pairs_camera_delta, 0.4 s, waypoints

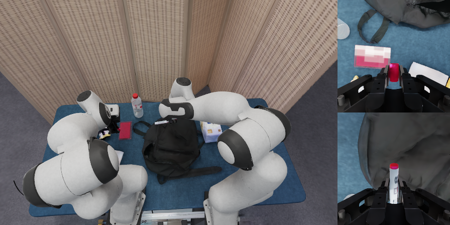R 9 42 1150, -18 56 81, 17 83 -54, 14. L -295 95 1109, 21 51 84, 16 83 -54, 16. Camera 1160, 1 -55 -84

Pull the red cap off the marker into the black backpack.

R: position x=-140 y=+62 z=-33 rotation rx=-0.4 ry=-3.5 rz=-2.4 grip=-14 | L: position x=-91 y=-37 z=+6 rotation rx=+0.8 ry=+5.0 rz=+21.8 grip=-16
